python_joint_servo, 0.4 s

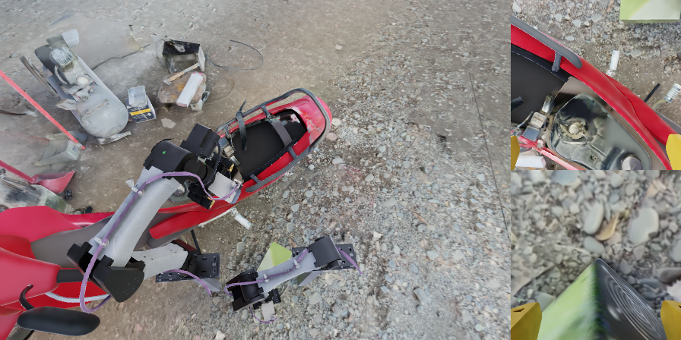R joints 106 203 88 26 -12 -84, -95 -32 129, -20 -5 -98, -19 98 -1, 76. L joints -33 66 76 -80 7 91, 180 91 833, 22 -28 -93, -78 52 -34, 93. Camera -167 -9 1467, 52 -1 -85, -6 -100 -3
right.servo_j([1.856, 3.549, 1.542, 0.446, -0.208, -1.471])
right.gripper.move(0.076)
left.servo_j([-0.575, 1.158, 1.322, -1.392, 0.119, 1.583])
left.gripper.move(0.093)

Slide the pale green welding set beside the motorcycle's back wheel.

right.servo_j([1.846, 3.549, 1.538, 0.448, -0.208, -1.482])
right.gripper.move(0.075)
left.servo_j([-0.570, 1.159, 1.326, -1.392, 0.125, 1.590])
